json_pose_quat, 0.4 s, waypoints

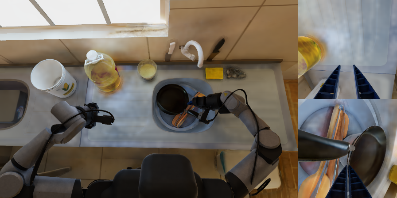R 447 -184 -25, 11 64 -76, 12 75 65, 3. L 335 323 152, 25 -4 -97, -96 15 -25, 28. Camera 150 -15 1054, 29 7 -95, 2 -100 -7
{"right": {"position": [0.447, -0.184, -0.025], "rotation": [0.030, 0.075, 0.936, 0.342], "gripper": 0.003}, "left": {"position": [0.335, 0.323, 0.152], "rotation": [0.080, -0.646, 0.753, -0.097], "gripper": 0.028}}

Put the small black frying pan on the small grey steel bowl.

{"right": {"position": [0.446, -0.181, -0.026], "rotation": [0.026, 0.076, 0.935, 0.345], "gripper": 0.000}, "left": {"rotation": [0.081, -0.646, 0.753, -0.097]}}
